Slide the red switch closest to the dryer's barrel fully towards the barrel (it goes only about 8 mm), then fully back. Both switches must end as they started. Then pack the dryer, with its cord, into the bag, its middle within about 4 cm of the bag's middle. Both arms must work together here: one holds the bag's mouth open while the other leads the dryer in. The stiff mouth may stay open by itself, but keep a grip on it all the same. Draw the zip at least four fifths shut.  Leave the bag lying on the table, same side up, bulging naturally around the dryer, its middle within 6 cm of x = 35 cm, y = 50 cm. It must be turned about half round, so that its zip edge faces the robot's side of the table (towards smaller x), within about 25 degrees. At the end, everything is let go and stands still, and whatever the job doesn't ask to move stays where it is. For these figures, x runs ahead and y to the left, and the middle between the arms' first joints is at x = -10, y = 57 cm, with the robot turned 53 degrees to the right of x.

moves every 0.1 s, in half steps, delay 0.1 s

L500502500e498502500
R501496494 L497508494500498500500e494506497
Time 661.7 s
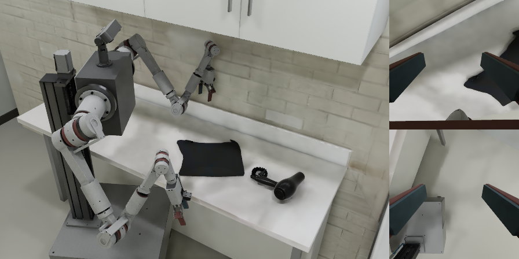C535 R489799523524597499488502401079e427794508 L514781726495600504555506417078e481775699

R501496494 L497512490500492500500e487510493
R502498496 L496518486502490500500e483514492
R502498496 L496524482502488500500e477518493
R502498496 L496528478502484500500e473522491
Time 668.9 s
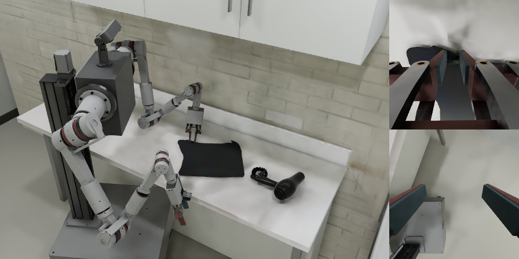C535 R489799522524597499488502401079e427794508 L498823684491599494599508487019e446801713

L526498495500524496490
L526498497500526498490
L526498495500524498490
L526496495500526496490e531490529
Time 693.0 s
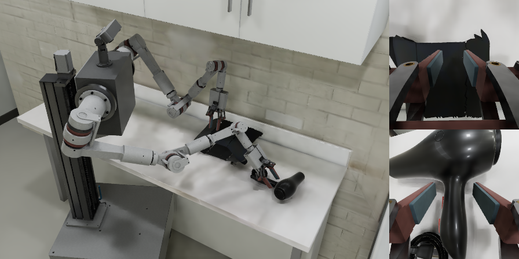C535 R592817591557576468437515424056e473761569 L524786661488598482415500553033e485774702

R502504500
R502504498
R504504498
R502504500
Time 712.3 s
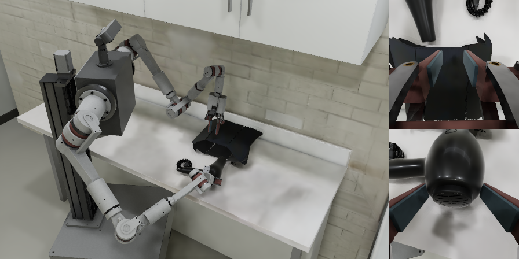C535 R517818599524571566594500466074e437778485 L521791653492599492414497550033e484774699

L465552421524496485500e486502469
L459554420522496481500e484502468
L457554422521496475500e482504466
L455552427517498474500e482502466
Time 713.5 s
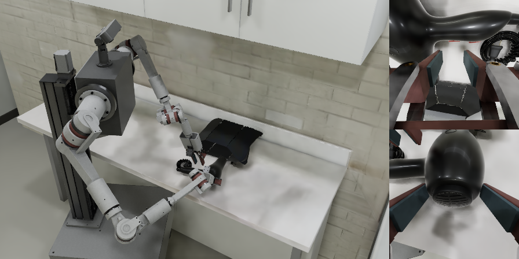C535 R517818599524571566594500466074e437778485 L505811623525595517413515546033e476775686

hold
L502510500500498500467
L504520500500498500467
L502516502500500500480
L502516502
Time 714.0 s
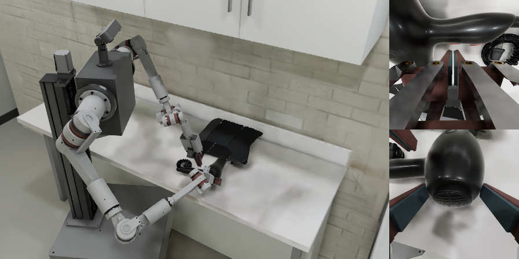C535 R517818599524571566594500466074e437778485 L505814623525595516412515545000e475776686

L502516502e477518497
L502516504e475518497
L498514502
L500510498
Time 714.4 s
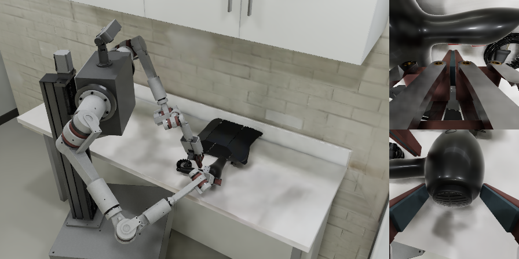C535 R517818599524571566594500466074e437778485 L506817624525595517412515545000e472779687

L499510494
L497508494e481508490
L497506492e478510486
L493506491
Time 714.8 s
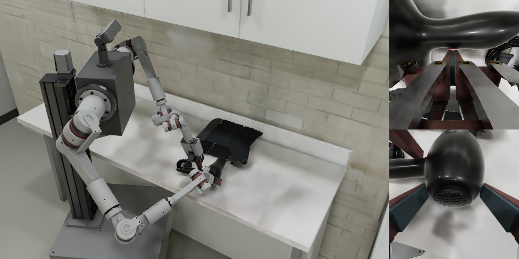C535 R517818599524571566594500466074e437778485 L506819622526595517412515545000e470780686

L495502493
L497502492
L497502494
L500500496e487504491
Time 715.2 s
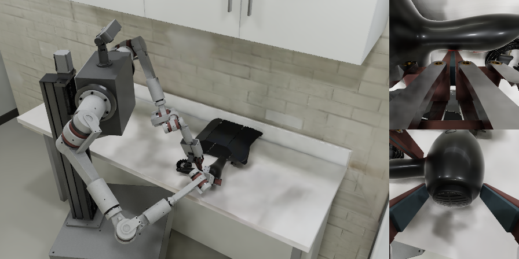C535 R517818599524571566594500466074e437778485 L506819622526595518412516544000e469780684

L504500496e487504489
L502500496
L502500496
L504500496
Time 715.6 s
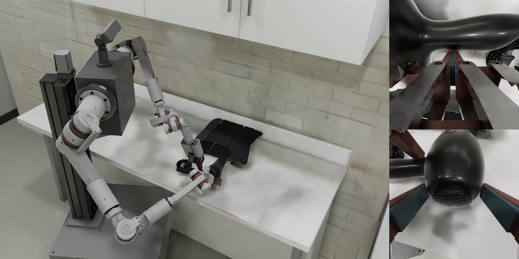C535 R517818599524571566594500466074e437778485 L507819622526595518412515544000e468780683

L504500496
hold
L502500498
L504498498
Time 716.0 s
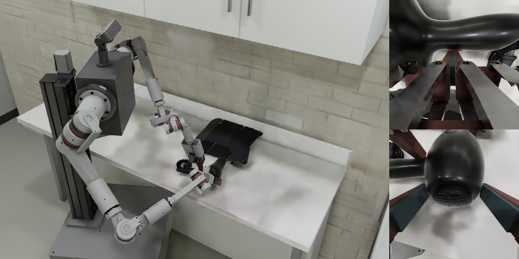C535 R517818599524571566594500466074e437778485 L508819621526595518412515544000e468780683

L504500496
L504500496e493500493
L504500496e491502493
L502500496
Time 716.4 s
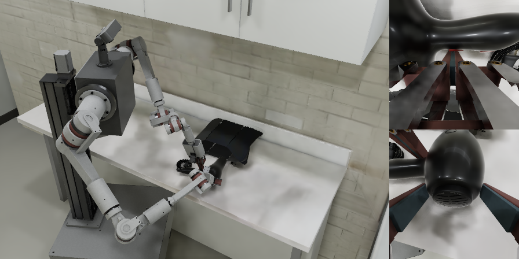C535 R517818599524571566594500466074e437778485 L508819621526595518412515545000e468780682

L502500498
L502500498
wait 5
L496500498
L492500499
L492502501
L492502501
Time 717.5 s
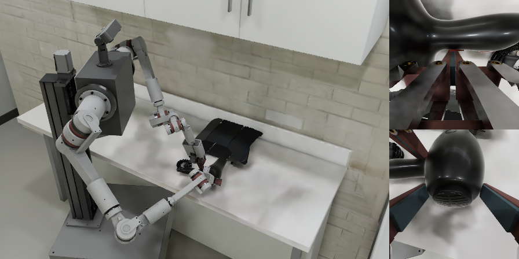C535 R517818599524571566594500466074e437778485 L508819621526595518412515544000e467780682

L492502501
L494502501
L494502501
L494502501
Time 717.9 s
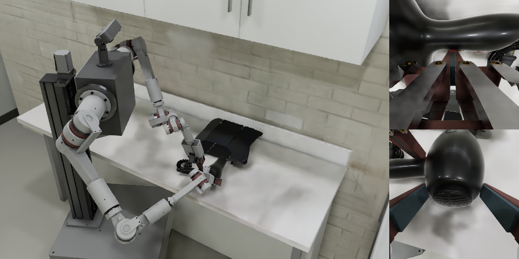C535 R517818599524571566594500466074e437778485 L507819622526595518412515544000e466781683

L494502501
L494502501
L494500499
L496500498
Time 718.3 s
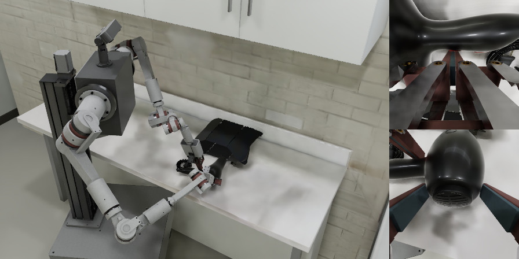C535 R517818599524571566594500466074e437778485 L506819622526595518412516544000e466781683

L494502501
L494502501
L494502499
L494502501
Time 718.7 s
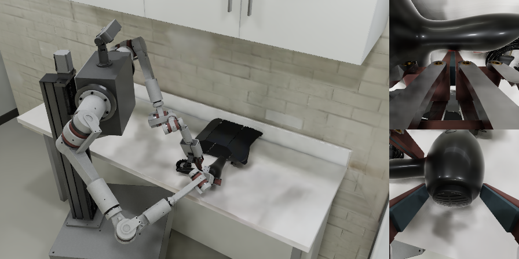C535 R517818599523571566594500467074e437778485 L506819622526595518412516544000e465782683

L494502501e487506495
L494502501e487506495
L494502499
L496500498
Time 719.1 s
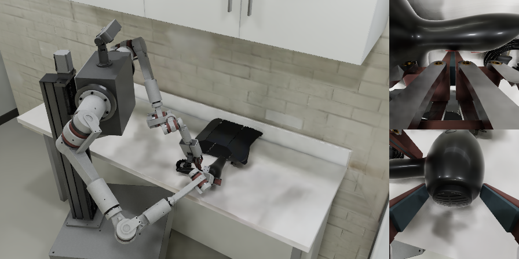C535 R517818599523571566594500467074e437778485 L505820623526595518412516544000e464783683

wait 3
L501498508
L504494516
R500500500500500500514 L503484512
R500500500500500498505 L503476506
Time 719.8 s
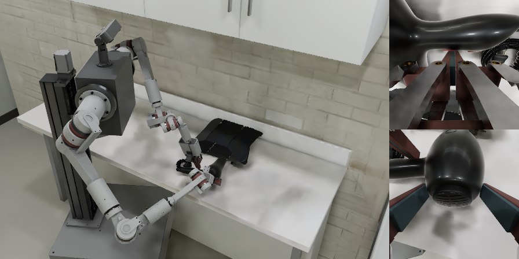C535 R517818599524571566594500466074e437778485 L504818623525595517412515545000e464783683

L502482500
L502482500
L500474502
L500480500
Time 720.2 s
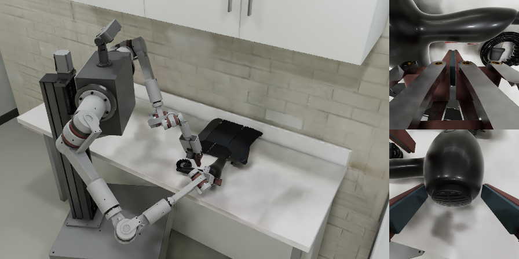C535 R517818599524571566594500466077e437778485 L505814625525595517412515545000e465782683

R497492492 L502482504497498492536
R496484484 L503478510494496485536
R497490488 L501484506495500491528
R497490488 L503490512496498484509
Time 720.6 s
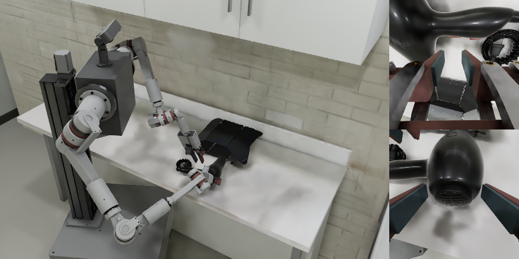C535 R516816599524571567594500466077e436777484 L505809625532594514413523544035e463784684

R494484487 L506484517491496473500
R496482482 L504484520490496469500
R496482482 L498488520489494471500
R494482483500502502500 L499490522489494471500
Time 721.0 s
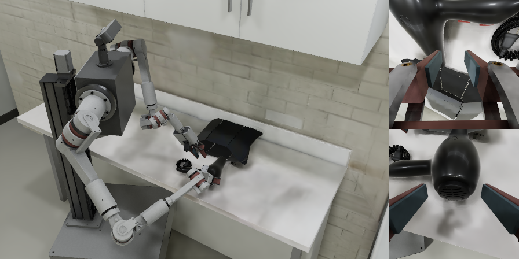C535 R515813595524571567594500466077e435776482 L508805630553584510420545538035e447792686

R492480483502504504500 L496492521491496473500
R488482487505514509500 L494492521491496473500
R485486492510522517500 L497492523489494471500
R482490500512522519500 L497496525488494469500
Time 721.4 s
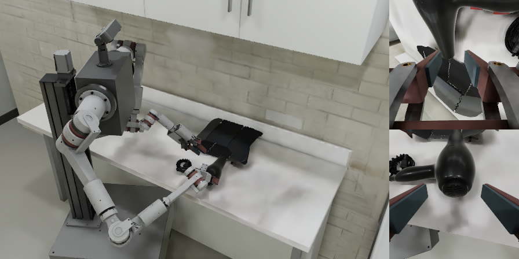C535 R513808593525570567590509457077e433775479 L509801633571570505432567531035e420800690

R484494502510524521500 L497498525490494469500
R482494504510524521500 L499502526491496471500
R484494502512524521500 L501502526490496469500
R484494502512524521500 L503502528492494467500
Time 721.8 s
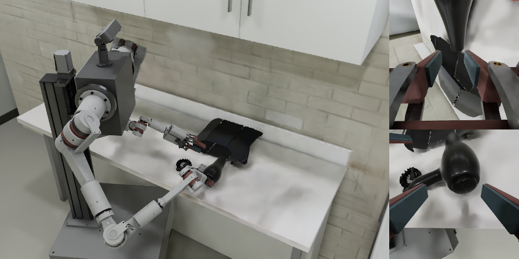C535 R508807593526568569577529443077e428777479 L510799638587549503451585521035e403804701

R484494502510524519500 L505506528490496469500
R484496504510524519500 L507508525490496467500e468506568
R485496506510524521500 L507508527492496465500e458500555
R490498503505512511500 L500516518498498484500
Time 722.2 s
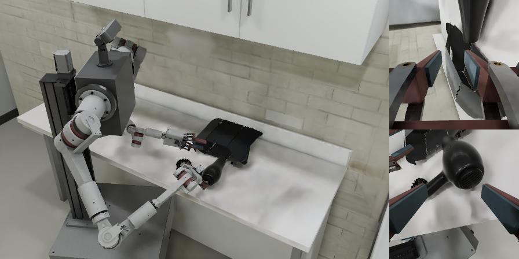C535 R505806594528567569559545433077e424779479 L511799644597525503475596512035e399806716

R493498507507512509467 L504510516496498484500
R489500509510522519467e481518512 L506504521489496471500e487500532
R491502505505514511476 L504508516498498482500e467494510
R495500511507514509494 L504512518498496482500
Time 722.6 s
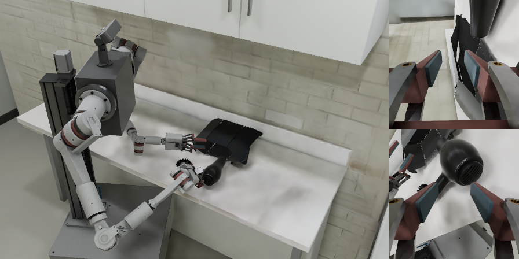C535 R504806594530566569546553429043e421781480 L512802648599512504488599508035e397806722

R494504517510522519500 L507508523491494471500
R495504513507512511500 L506508513496498482500e497500506
R500504514507510509500 L502502502e468494487
R498508518508516515500 L498502504
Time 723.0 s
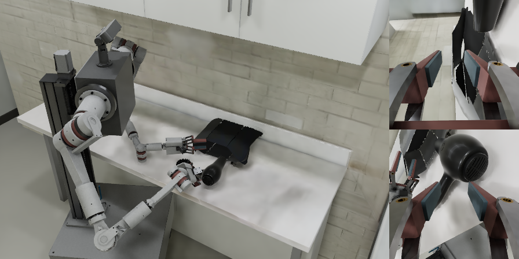C535 R503807597531566569531561427043e420783482 L513802650600499506501600504035e396806725

R498508518505514511500
R498508516505514509500
R498506516507514511500 Le478494486
R498506516507512511500 Le472492483
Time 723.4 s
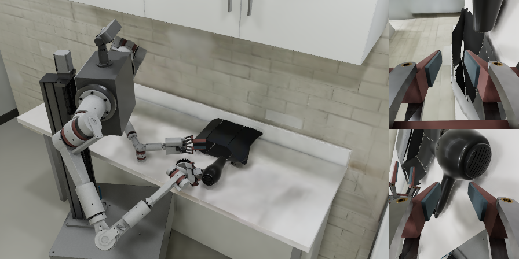C535 R503809601533565568517567428043e419786486 L513802650600498506501600504035e393805723

R500504514505510509500
R499504512505508507500
R499504510505508507500e490516519
R499504510503510508500e490516521
